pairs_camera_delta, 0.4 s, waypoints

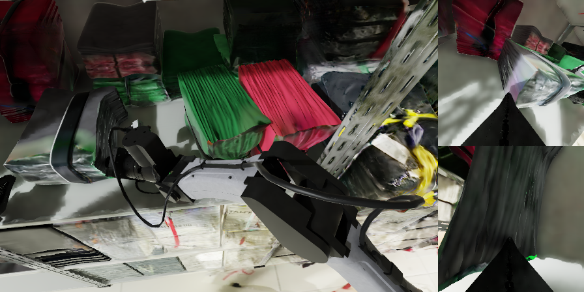R -274 40 607, -87 -6 49, 47 22 86, 0. L -486 80 567, 29 -71 64, 89 -3 -45, 0. Camera 574, 1 -58 -82

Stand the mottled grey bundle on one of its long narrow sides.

R: position x=-15 y=+27 z=-2 rotation rx=-1.4 ry=-2.7 rz=-4.5 | L: position x=-27 y=-15 z=-18 rotation rx=+3.9 ry=-7.7 rz=-0.8
